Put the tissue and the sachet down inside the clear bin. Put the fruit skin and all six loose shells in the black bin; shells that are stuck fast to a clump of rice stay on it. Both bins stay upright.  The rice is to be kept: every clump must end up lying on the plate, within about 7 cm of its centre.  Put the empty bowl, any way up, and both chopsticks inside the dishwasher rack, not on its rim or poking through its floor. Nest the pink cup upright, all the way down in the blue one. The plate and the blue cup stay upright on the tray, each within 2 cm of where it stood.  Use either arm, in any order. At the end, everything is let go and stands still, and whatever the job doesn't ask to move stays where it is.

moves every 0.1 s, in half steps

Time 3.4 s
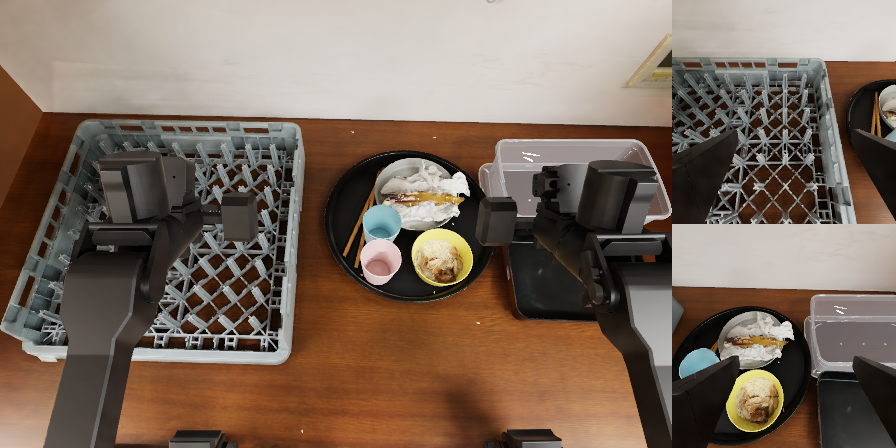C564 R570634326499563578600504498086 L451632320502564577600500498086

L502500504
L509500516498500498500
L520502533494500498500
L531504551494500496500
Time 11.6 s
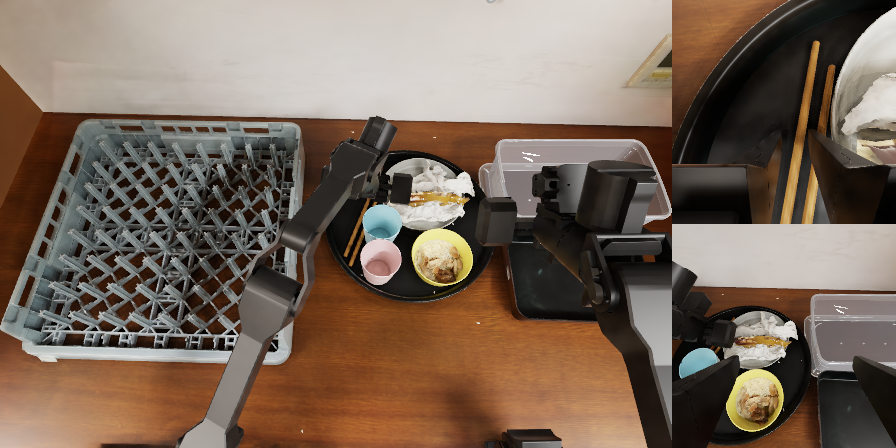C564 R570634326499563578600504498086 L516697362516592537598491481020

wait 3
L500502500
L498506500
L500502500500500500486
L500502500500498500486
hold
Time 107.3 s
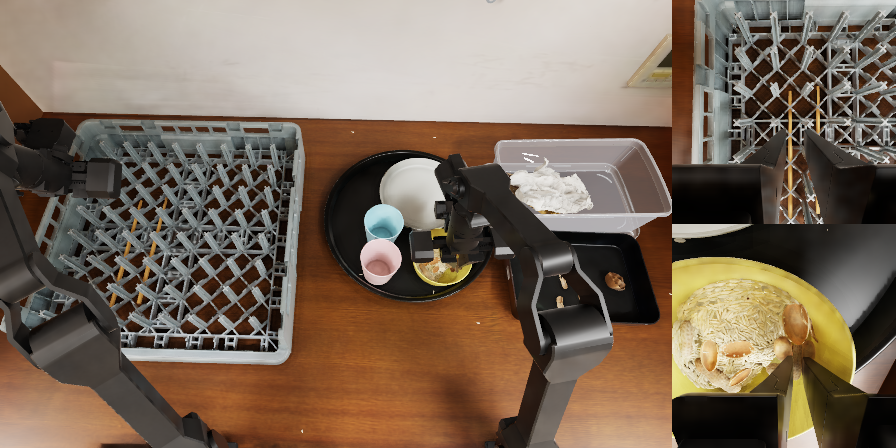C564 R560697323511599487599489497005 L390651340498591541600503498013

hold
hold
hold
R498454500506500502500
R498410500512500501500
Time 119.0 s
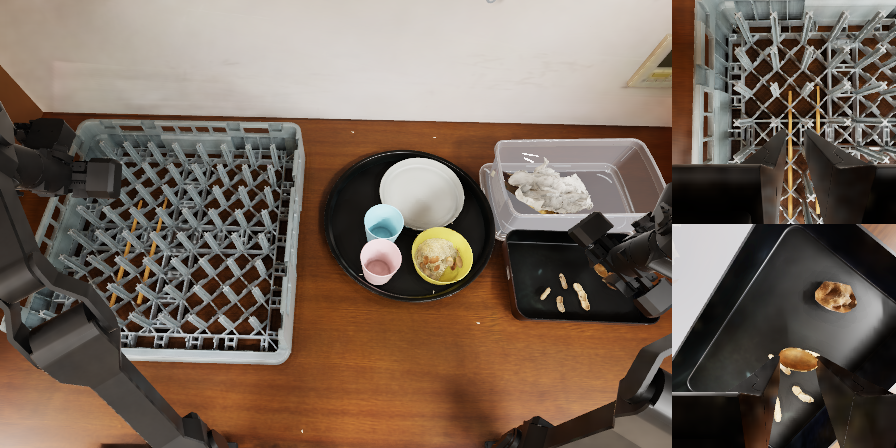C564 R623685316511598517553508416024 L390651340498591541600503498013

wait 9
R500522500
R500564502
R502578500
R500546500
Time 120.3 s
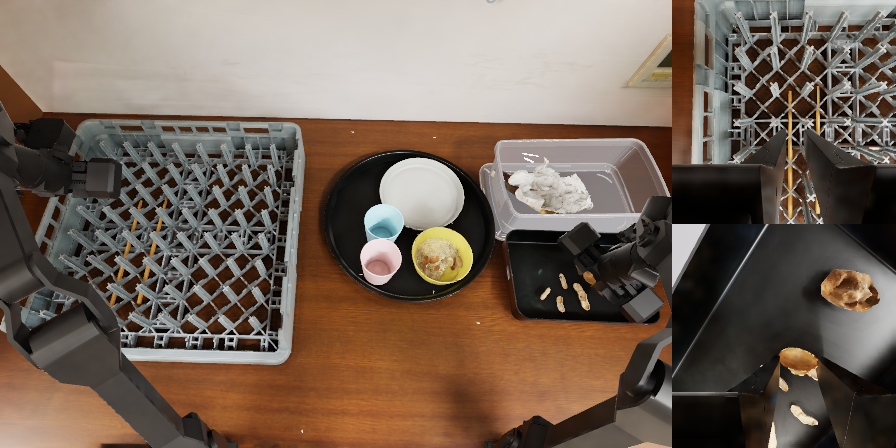C564 R623695316511598517553508416024 L390651340498591541600503498013

R500510500
R500498502
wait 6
R500500500500500498514
R500500500500500498511
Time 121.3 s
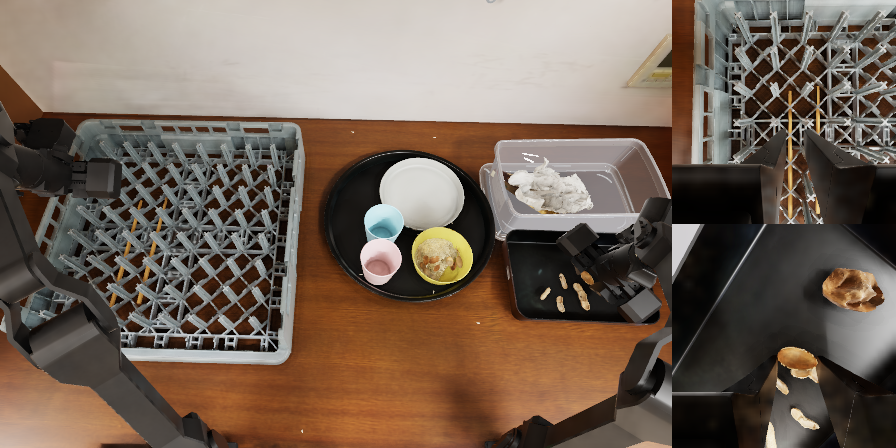C564 R623696316511598517553508416033 L390651340498591541600503498013

R500480498500500500506
R500460498
R498458502502500500475
R498472500500500498475
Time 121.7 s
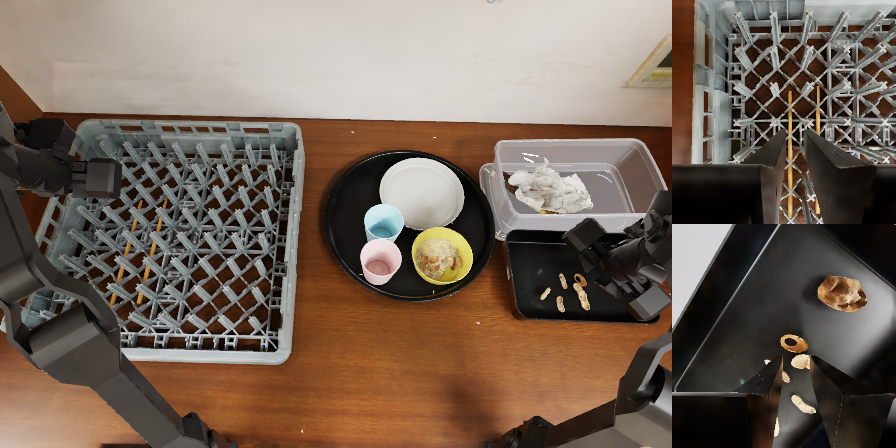C564 R623690316512598517553509416010 L390651340498591541600503498013

R500486500500500498487
R500496500500500500507
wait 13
R494500504500494500500
R479500511496482498500
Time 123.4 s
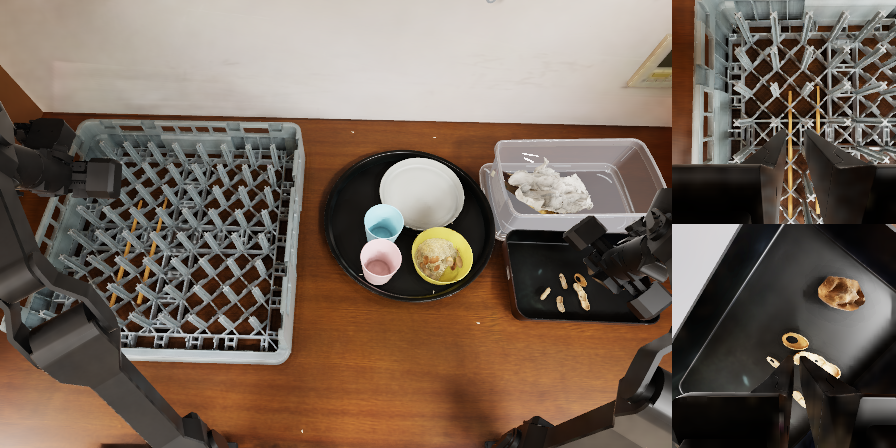C564 R623688316512598517553508416004 L390651340498591541600503498013

R457498522494464496500
R434498533490446497500
R414498536488432497500
R398496537486420495500
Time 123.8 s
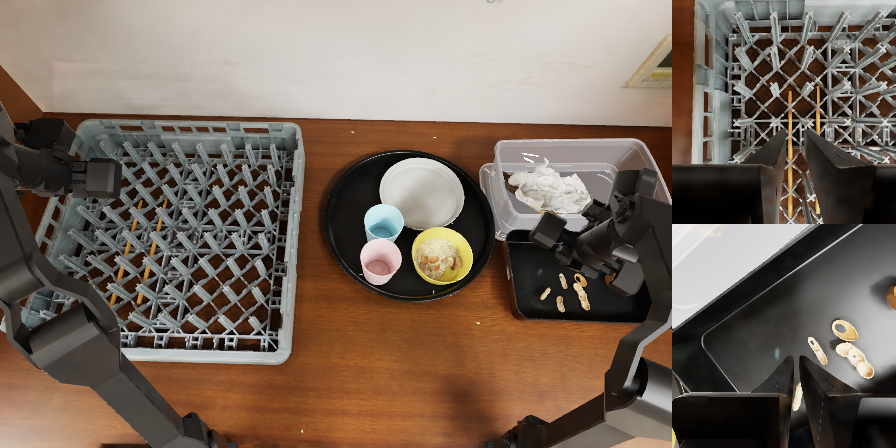C564 R607688323506599514583503445004 L390651340498591541600503498013

R385498532486410495500
R379496528486404495500
R375496520486402495500
R376494510486404495500
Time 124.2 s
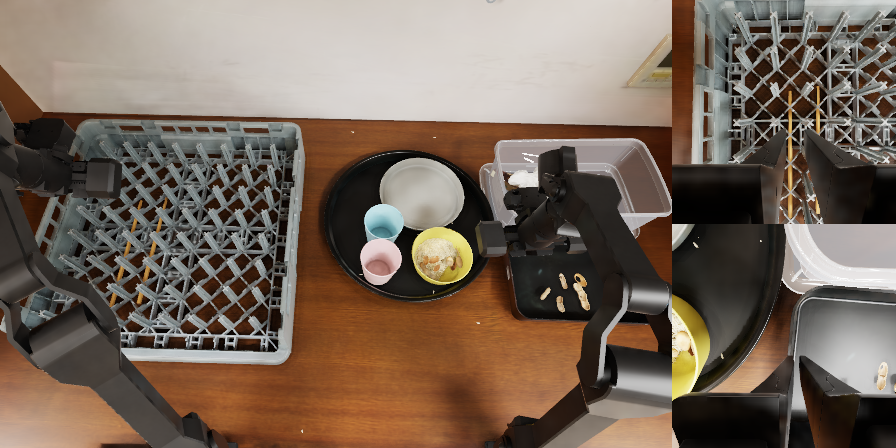C564 R583687327501600508600499508004 L390651340498591541600503498013

R380494502488408495500
R390496494490414495500
R403494491492424496500
R421496488492438498500
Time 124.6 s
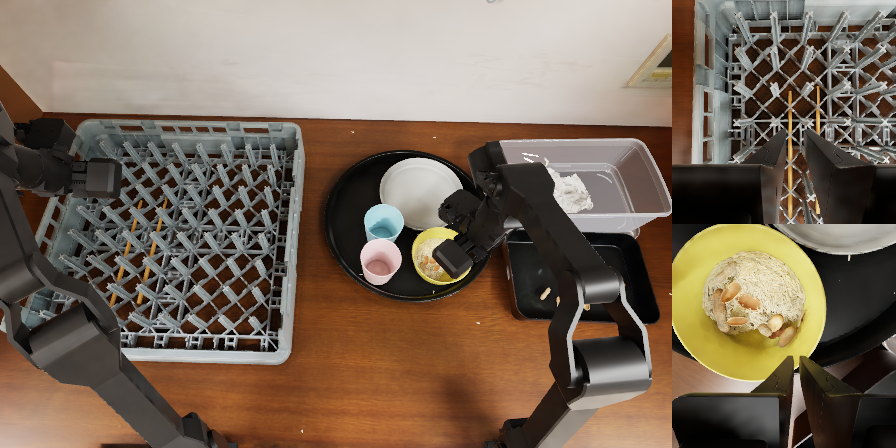C564 R562686324500600501579500561004 L390651340498591541600503498013

R443496489494452498500
R468498494496472498500
R486498499498488498500
hold
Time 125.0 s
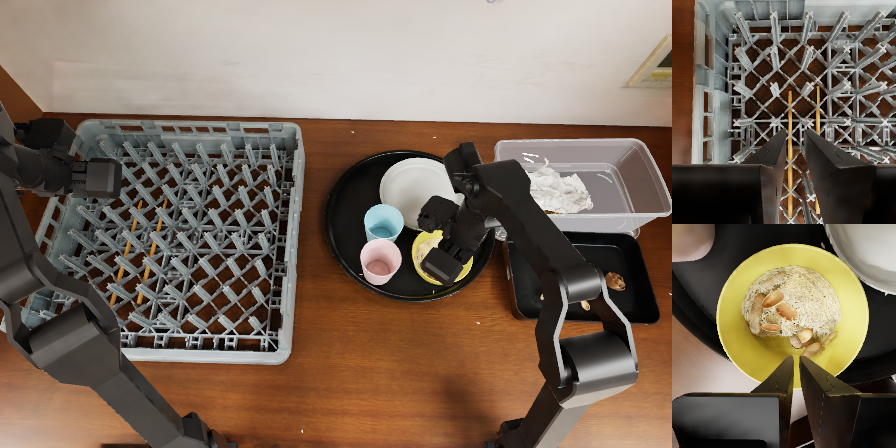C564 R556686323500600498567501574004 L390651340498591541600503498013

hold
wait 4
R498526506498500498500
R495570516494502492500
R495584514491502490500
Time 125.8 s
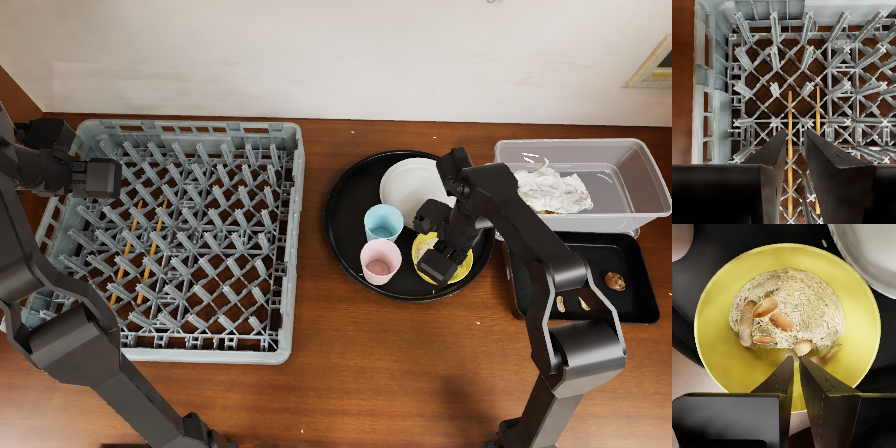C564 R556694325503600495567501574004 L390651340498591541600503498013

R496548508496502494500
R500512502
hold
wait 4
R506502494
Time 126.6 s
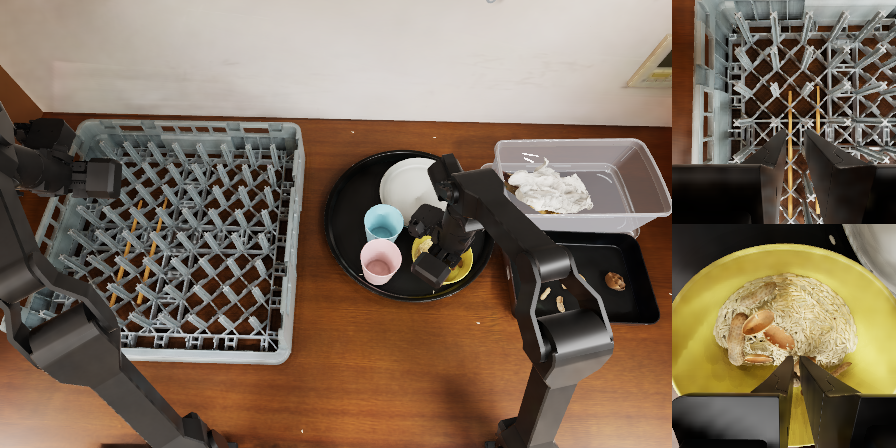C564 R555698325505600494568501574004 L390651340498591541600503498013

R509502488
R511500483
R511500483
R507506488
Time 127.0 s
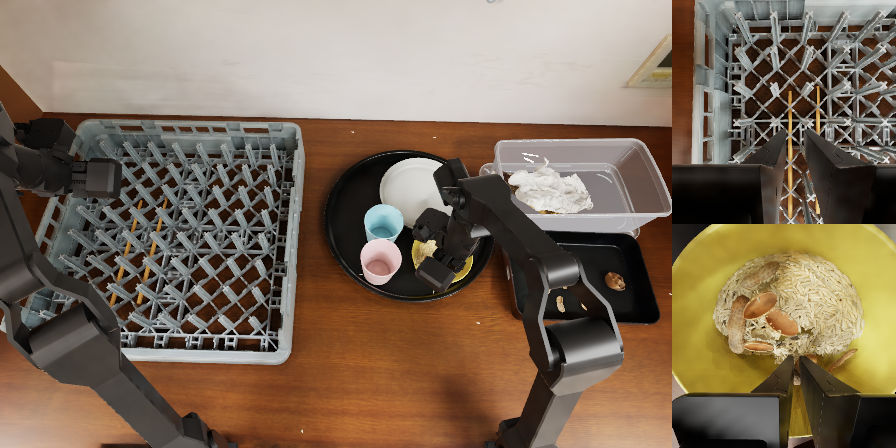C564 R557698322505600495568500573004 L390651340498591541600503498013

R505506490
R507502488
R507502488
R506502492
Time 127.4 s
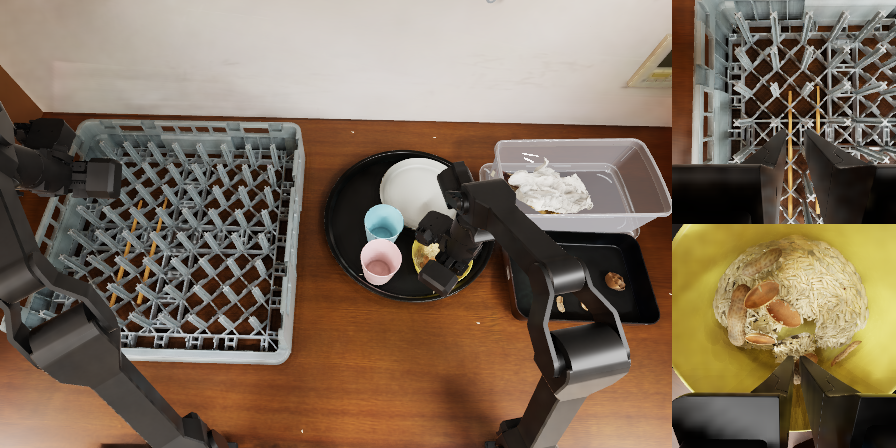C564 R558698321504600496568500573004 L390651340498591541600503498013

R502502494
R502490498
R500482496
R498468500496500494536
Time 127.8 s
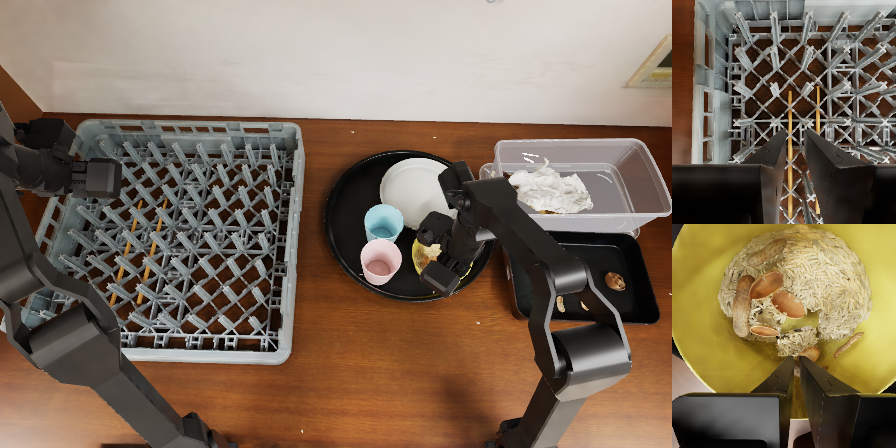C564 R559696320506600494568501573011 L390651340498591541600503498013

R498464500491500488536
R498478502494498492523
R500494498
hold
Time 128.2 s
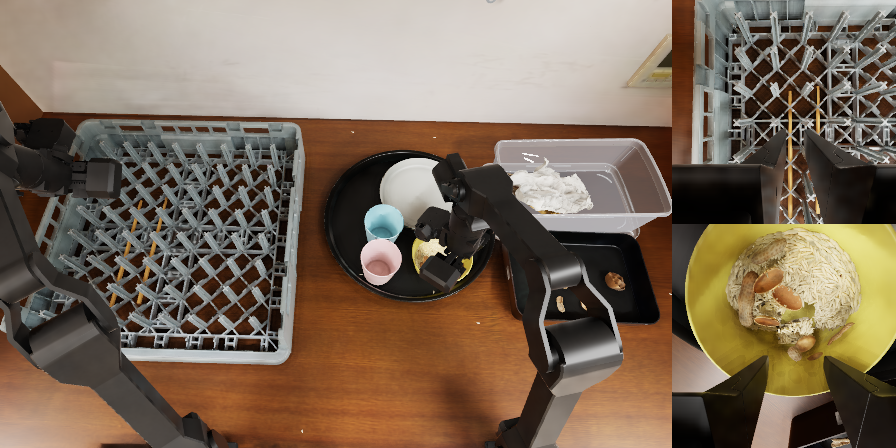C564 R559692320511599490568500574041 L390651340498591541600503498013

hold
R500500500
R500500500
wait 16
R500504500
R498508502
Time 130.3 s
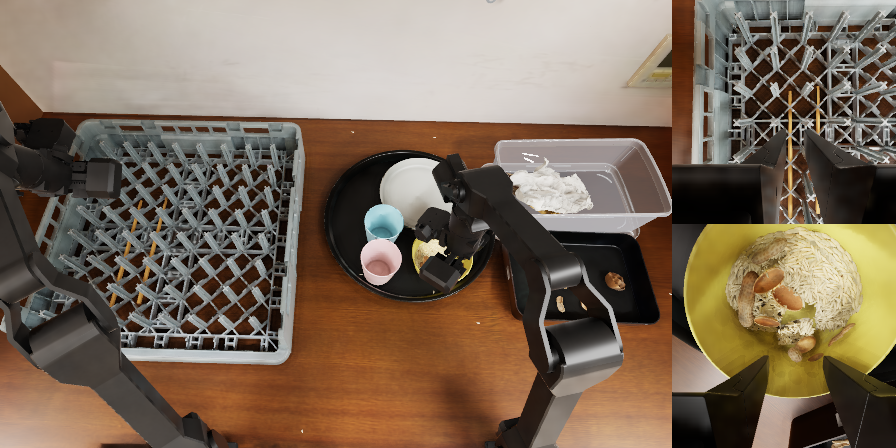C564 R559693320510599490567500574041 L390651340498591541600503498013

R498510502
R498510502500498500500
R498508500
R496508500500498502500
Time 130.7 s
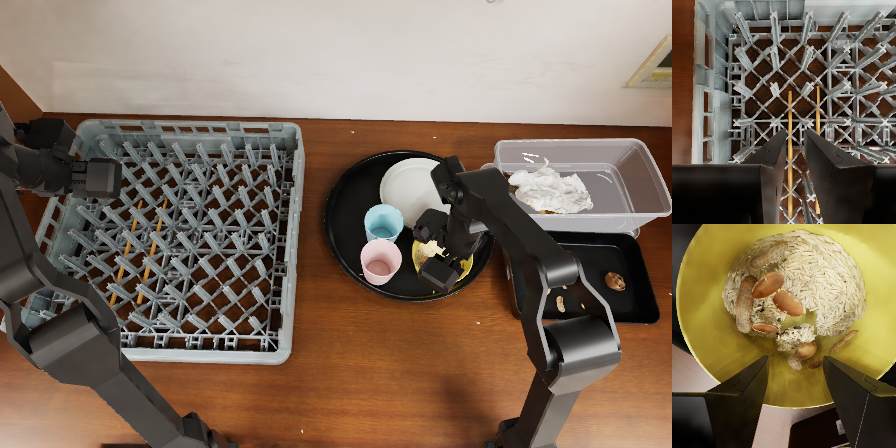C564 R558695320510599490567500574041 L390651340498591541600503498013

R498510500
R498508502502498500500
R498510500
R500510500
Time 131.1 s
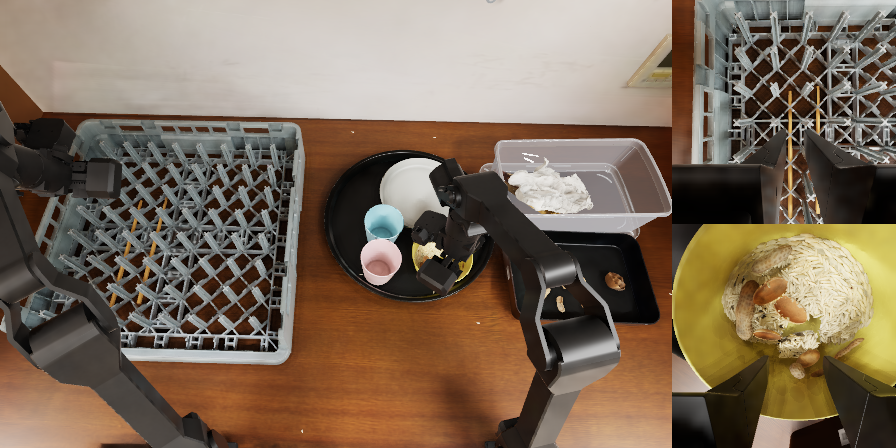C564 R558696320509599491566501575041 L390651340498591541600503498013

R500510500
R500508500
R500508500
R502508500
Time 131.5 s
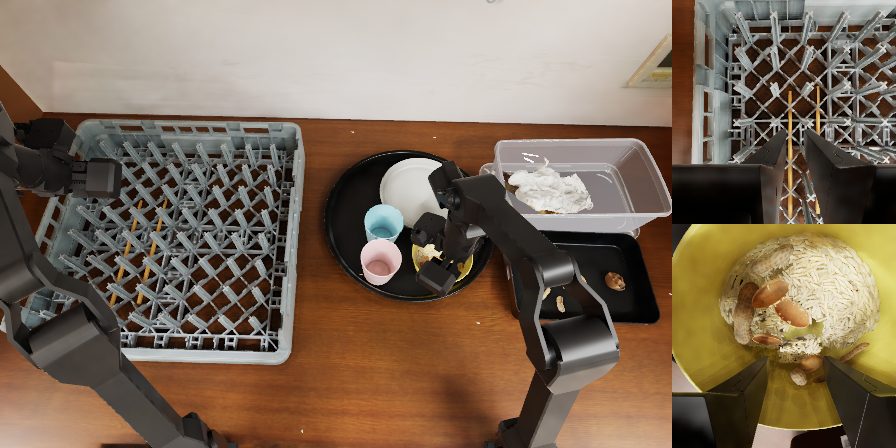C564 R558698320509599491566500575041 L390651340498591541600503498013

R500508502
R498508502
R496506502
hold
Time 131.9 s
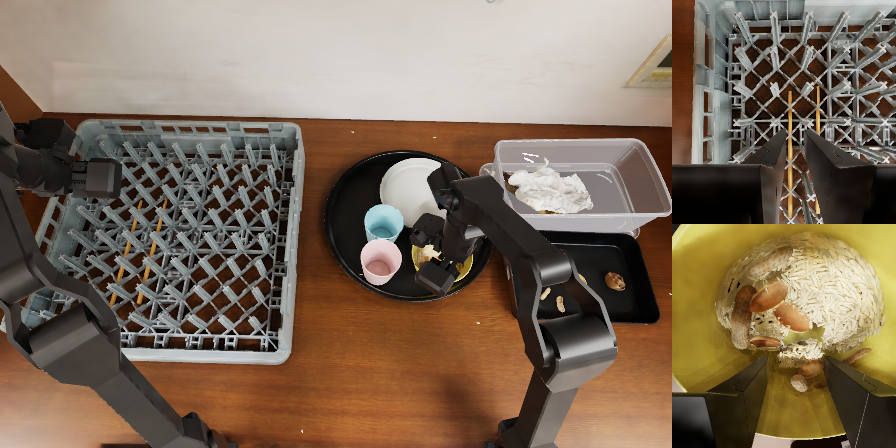C564 R557699321509599491566501575041 L390651340498591541600503498013

hold
hold
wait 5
R502502502500500500482
R500502500500500500482
